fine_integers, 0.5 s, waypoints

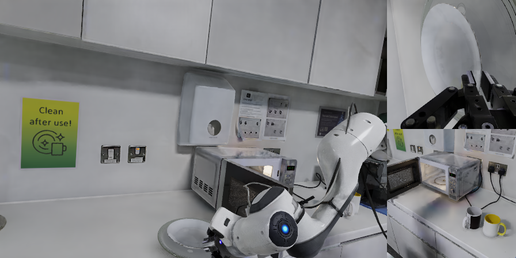R 461 542 39, 81 -4 -59, -58 3 -81, 15. Camera -121 975 474, 86 -50 -10, -49 -87 11
46108,54177,3904,-16157,17012,-8654,1515

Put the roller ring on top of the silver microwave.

43083,53928,12614,-15486,17572,-8562,2544
